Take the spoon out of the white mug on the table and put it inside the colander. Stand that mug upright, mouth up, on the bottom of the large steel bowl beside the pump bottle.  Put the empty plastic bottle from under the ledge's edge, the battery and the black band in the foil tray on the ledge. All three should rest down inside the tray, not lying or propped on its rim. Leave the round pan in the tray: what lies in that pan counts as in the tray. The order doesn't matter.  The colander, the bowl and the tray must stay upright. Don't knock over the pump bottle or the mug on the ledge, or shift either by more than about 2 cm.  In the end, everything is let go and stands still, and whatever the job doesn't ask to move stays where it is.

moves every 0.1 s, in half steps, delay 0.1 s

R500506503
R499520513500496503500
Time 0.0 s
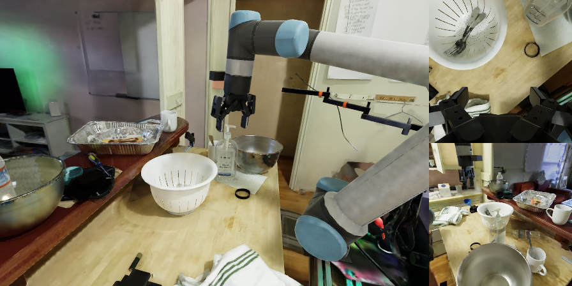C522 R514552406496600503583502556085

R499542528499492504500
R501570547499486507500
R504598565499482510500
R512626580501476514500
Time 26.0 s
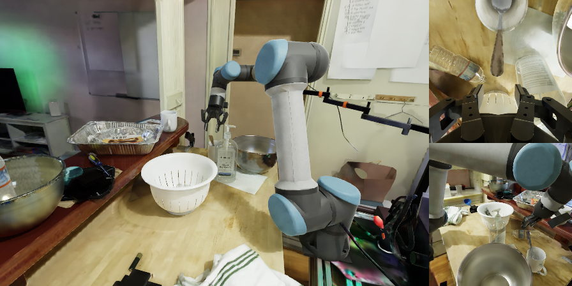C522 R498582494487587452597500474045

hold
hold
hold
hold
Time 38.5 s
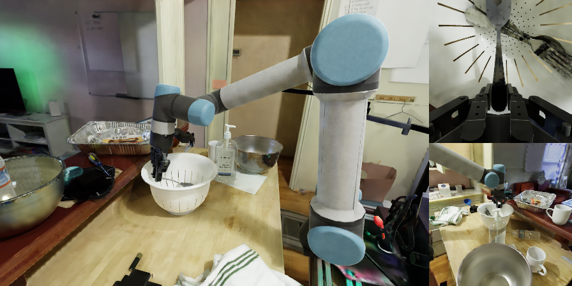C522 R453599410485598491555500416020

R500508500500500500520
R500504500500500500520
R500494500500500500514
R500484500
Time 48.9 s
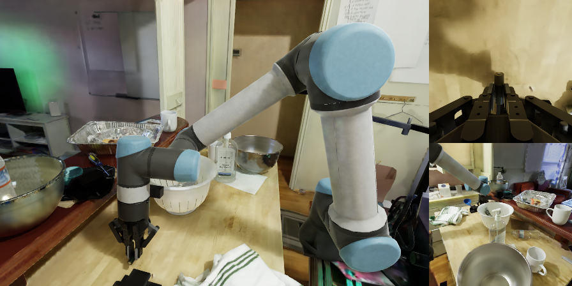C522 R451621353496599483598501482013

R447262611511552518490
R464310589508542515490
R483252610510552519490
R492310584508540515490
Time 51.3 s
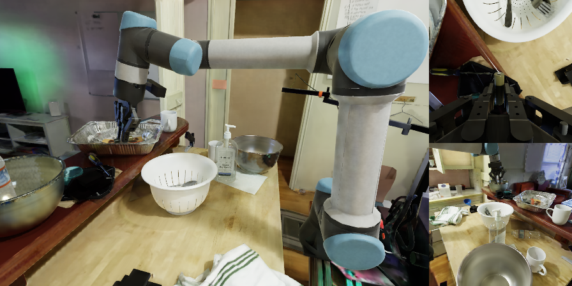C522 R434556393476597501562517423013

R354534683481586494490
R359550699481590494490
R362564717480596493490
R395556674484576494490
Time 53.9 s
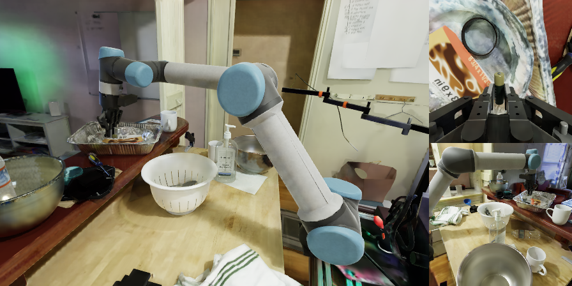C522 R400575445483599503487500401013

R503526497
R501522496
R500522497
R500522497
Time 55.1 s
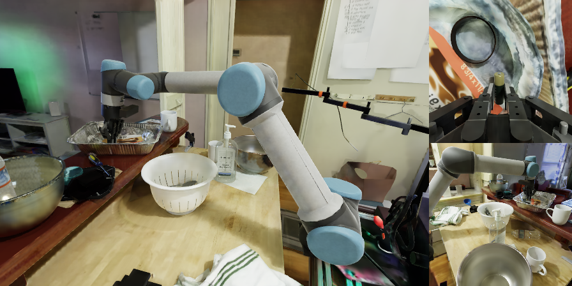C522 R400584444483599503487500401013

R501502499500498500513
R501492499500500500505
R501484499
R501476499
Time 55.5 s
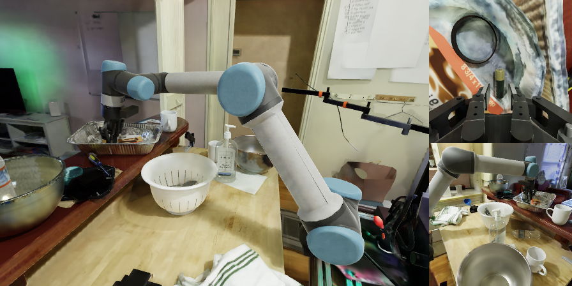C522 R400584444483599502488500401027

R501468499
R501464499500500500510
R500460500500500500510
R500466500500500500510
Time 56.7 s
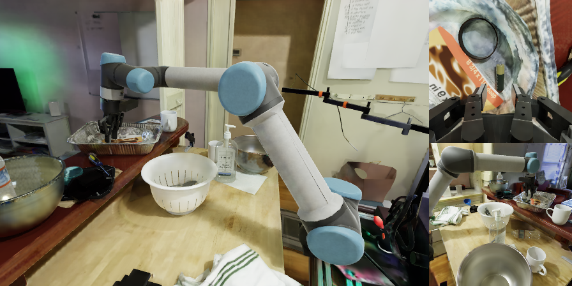C522 R401578444483598503488500401036

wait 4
R525490523
R591460575497502497500
R681428630497504497500
R670432621497504497500
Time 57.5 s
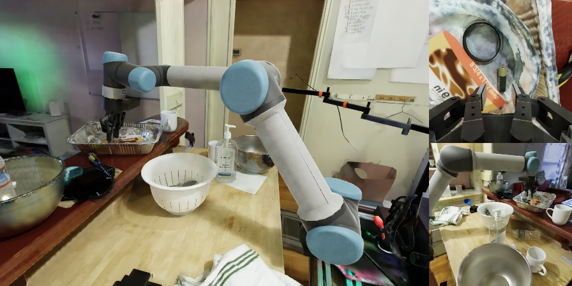C522 R404577447483599502487500401036

R731420640497506495500
R681442601498506496500
R706442596497506497500
R683452576497504497500
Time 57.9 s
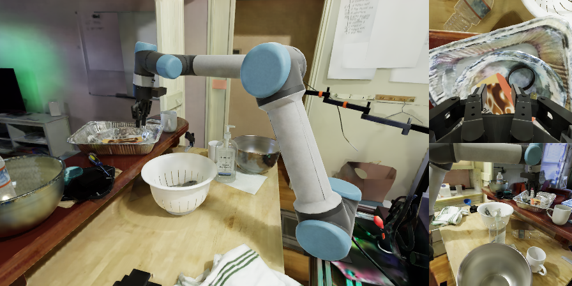C522 R428568463485599502485500401036

R639466554
R593478534
R554488518
R526494510
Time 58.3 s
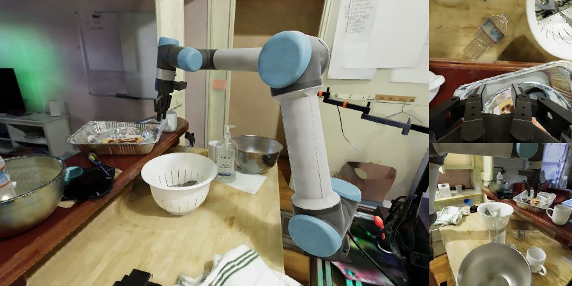C522 R445563470485599501484499401036

R514498505
R507500504
R504500501
hold
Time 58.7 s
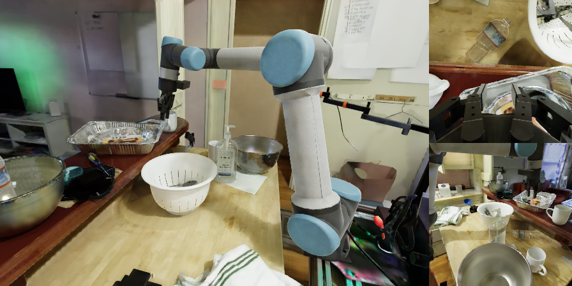C522 R448562471485599501484499401036

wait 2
R522524530500508497500
R590580598499524492500
R685650674498544485500
R674640662498540485500
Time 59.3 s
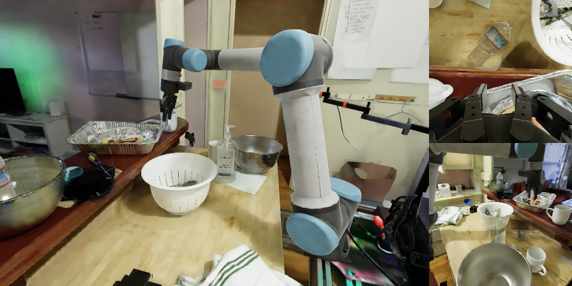C522 R452566475487599501480498402036

R641610624498532487500
R693638635498540485500
R651604598498530487500
R704634611496540486500
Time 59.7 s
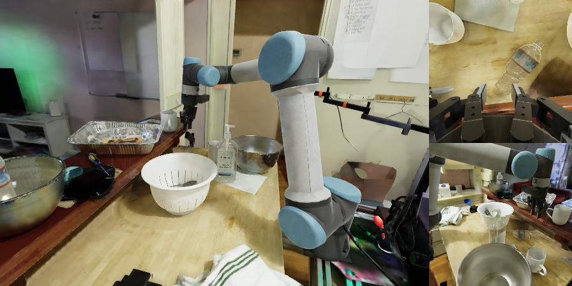C522 R472582493493600501465499406036

R660602582496530489500
R653596568498528490500
R605564545498520493500
R568542528498514496500
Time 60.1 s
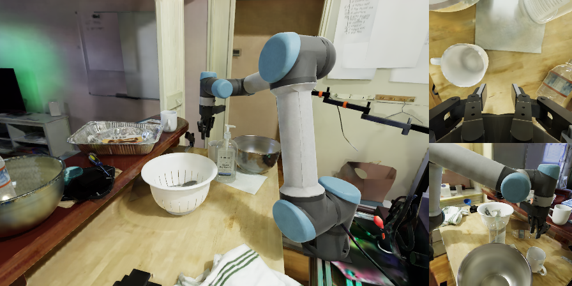C522 R493595504499600500453499412036

R538522515500508497500
R519510509
R507504504
R503502503
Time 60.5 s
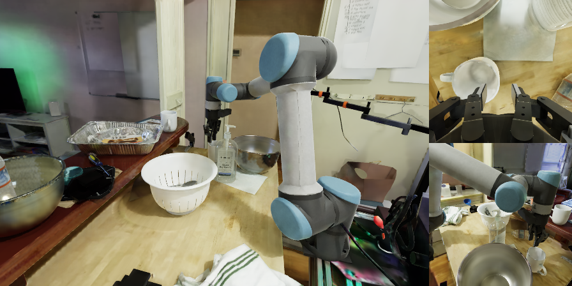C522 R499599506500600499449499414036

hold
hold
hold
hold
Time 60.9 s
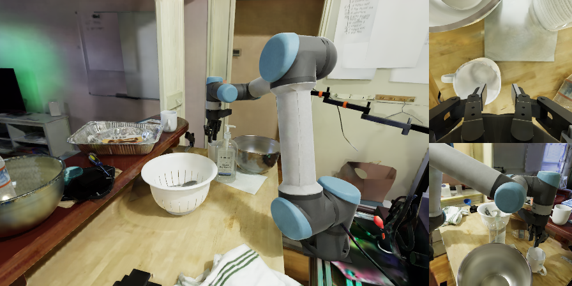C522 R499599507500600500448500414036

hold
R499508499
R499516499
R499524499
R499530499
R499534499
R499536499
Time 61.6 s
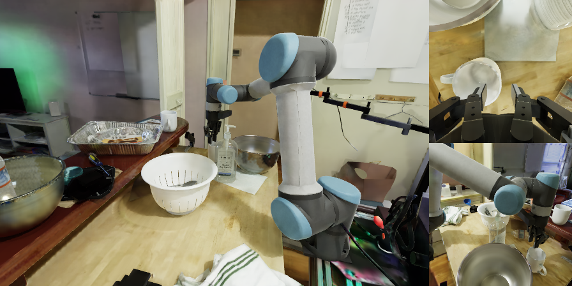C522 R499601507500600500448500414036

R499540499
R499542499
R499538499
R499538499
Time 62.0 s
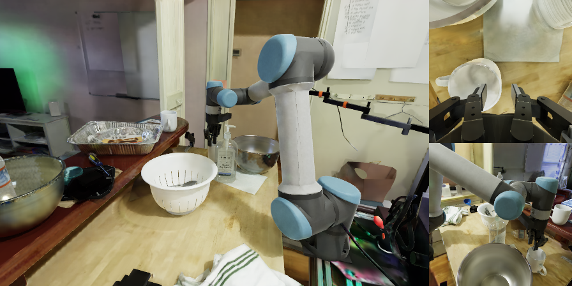C522 R499605507500600500448500414036

R499536499
R500536497
R500530497
R500526497
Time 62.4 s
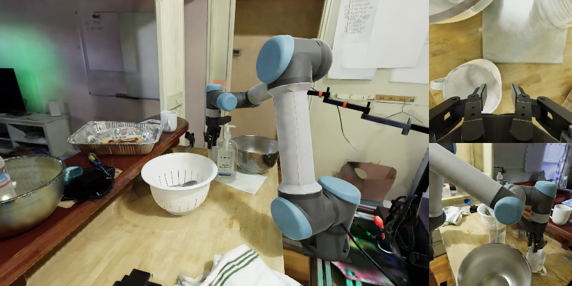C522 R499609507500600500448500414036

R499520499
R499516499
R499514499
R499510499500500500464
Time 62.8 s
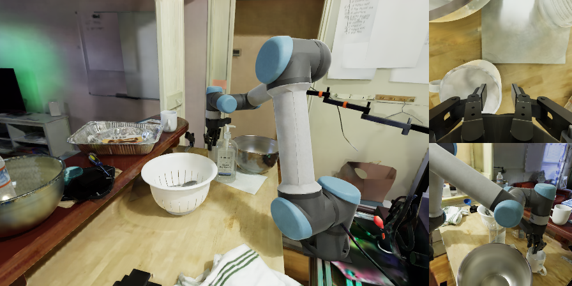C522 R499611507500600500448500414036

R500510497500500500464
R500508497499500499464
R500506497
R499506499499500499479
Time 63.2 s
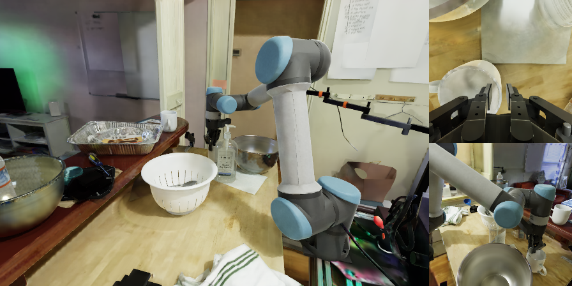C522 R499611507500600501448501414014

R499504499499500499493
R499504499499500501493
R499504499499500501493
R499504499
R500504497
R500504497
R501504499
R501496499
R501488499
R501480499
R501472499
R500466500
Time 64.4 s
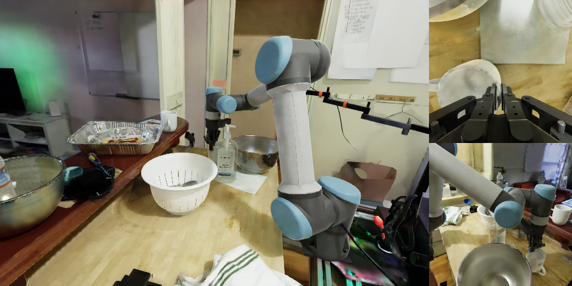C522 R499611506500600500448500414007

R499460501
R500466503
R499472504
R499478504
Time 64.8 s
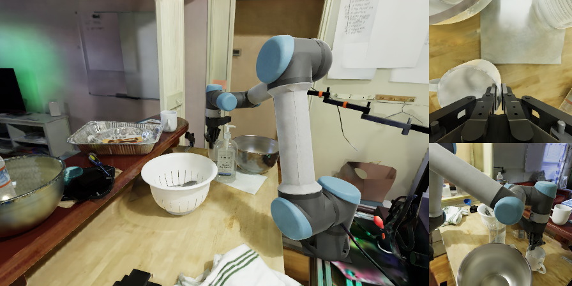C522 R499608506500600499448500414007

R499484504
R499486504
R499488504
R499488504
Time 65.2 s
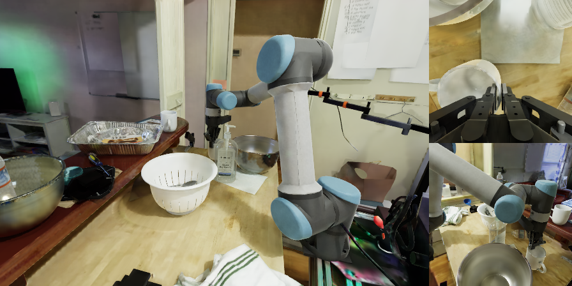C522 R499607506500600499448500414007

R500490503
R500494503
hold
hold
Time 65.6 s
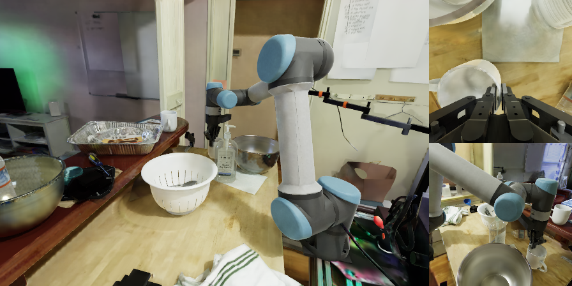C522 R499606506500600500448500414007

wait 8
R504476498504502498493
R517410493517512496493
R536318484534526495493
R559228467551542497493
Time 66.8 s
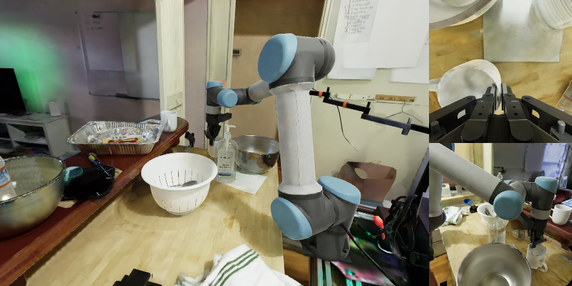C522 R500602507500600502447502415007

R552260468545536497493
R566230449551542500493
R551300457538532502493
R559294448540534503493
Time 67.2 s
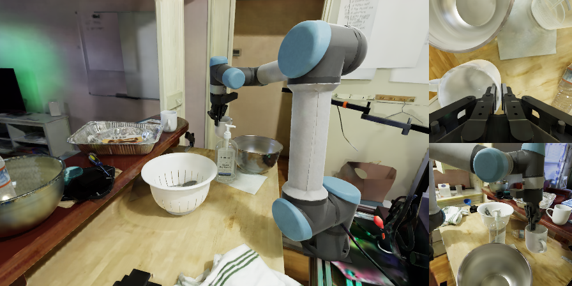C522 R506573503504598521435518426007

R552326450534528504493
R540370461526520504493
R527412473519514503493
R515450484510508504493
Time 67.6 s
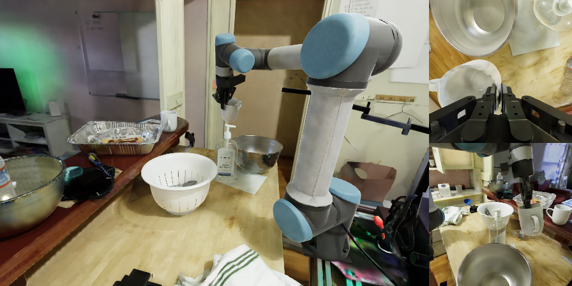C522 R512553498506594534426527438007

R508472491506504502493
R502486494
R501492496
R501494499
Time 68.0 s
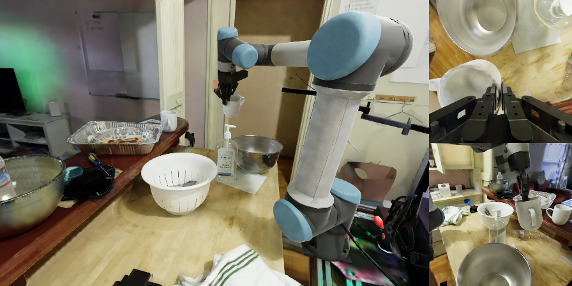C522 R514548496506593537425528441007

R501498499
hold
hold
hold
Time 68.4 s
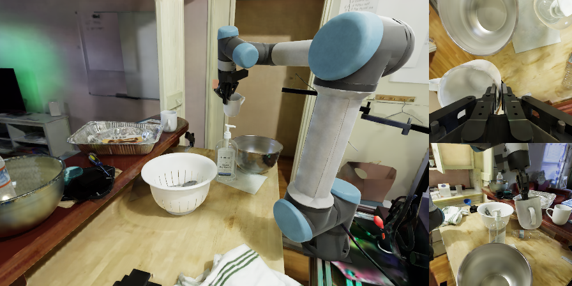C522 R514548496505593537424528441007

hold
R517536507492506501493
R565620523476524506493
R626722526457550513493
R618708524463546512493
R656762507452564519493
R622698498463550515493
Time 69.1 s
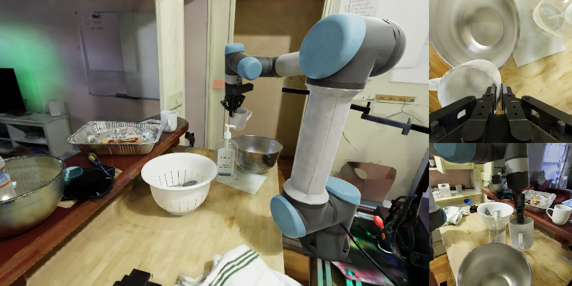C522 R524567499507597524416518449007

R633716479457556518493
R614684470463550518493
R585638473471538515493
R555592480481526510493
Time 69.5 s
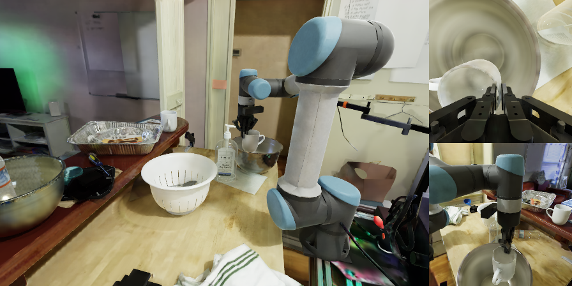C522 R540591497503600506406505467007

R531550490489516506493
R515526495495508503493
R507514498
R503508500
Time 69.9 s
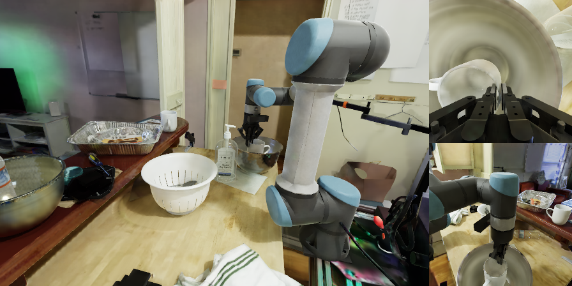C522 R545600495500600500403500475007

R501504501
hold
hold
hold
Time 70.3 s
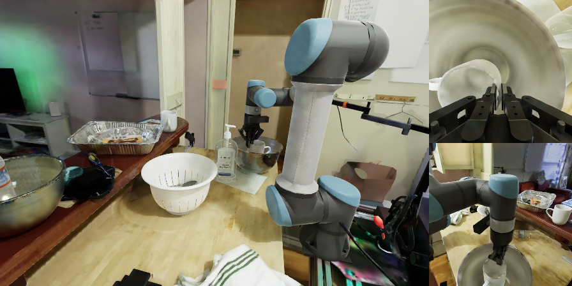C522 R545601495500600500403500476007

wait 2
R499506501
R497512500
R496518502
R497524500
R497528500
R499532499
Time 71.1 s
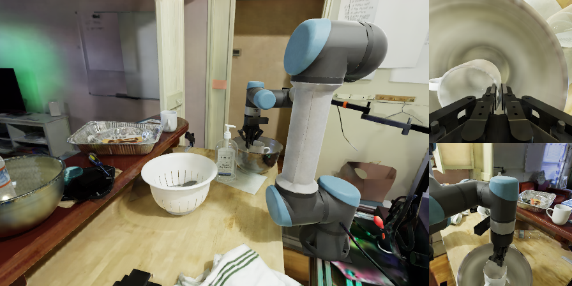C522 R545602496500600500403500476007

R499534499
R500534497
R500536497
R500536497
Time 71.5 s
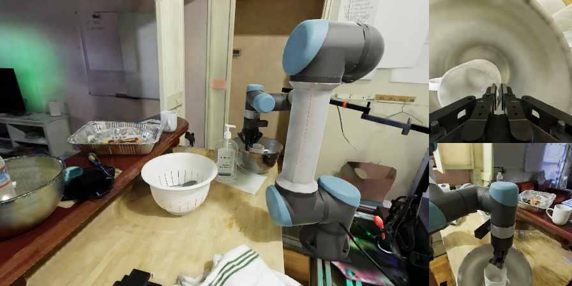C522 R545606496500600500403500476007

R500530497
R500524497
R500516497500500500529
R500510497500500500529
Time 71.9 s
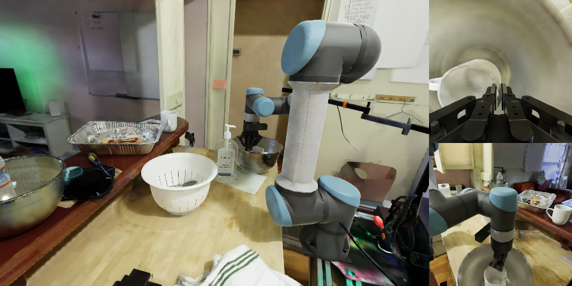C522 R545609496500600500403500476007

R500506497500500500529
R499504499500500500529
R500502497500500500518
hold
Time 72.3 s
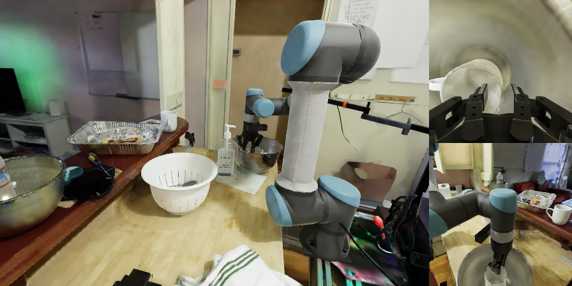C522 R545610496500600500403500476034

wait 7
R499488501
R499476501
R499464501
R500456503
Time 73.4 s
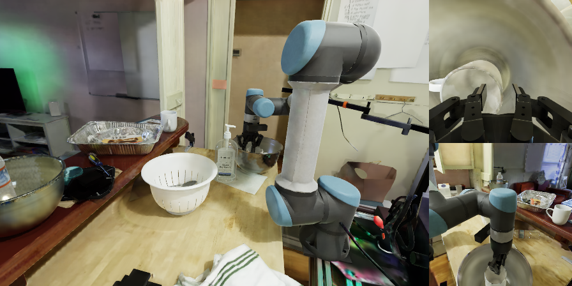C522 R545610495500600500403500476036

R500452503
R500450503
R500450503500500500540
R500448503500500500540
